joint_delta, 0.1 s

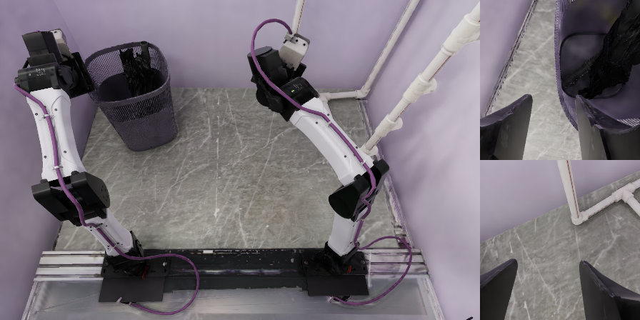R joints 38 106 119 -44 51 39, 445 -109 360, 90 -28 -32, -36 -90 -22, 64. L joints 19 99 118 -59 0 -6, 417 441 330, 73 24 -64, 38 -92 8, 45. Camera -183 19 943, 51 -3 -86, -1 -100 3

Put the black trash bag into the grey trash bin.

R500500500500500500501 L501491517501491498501
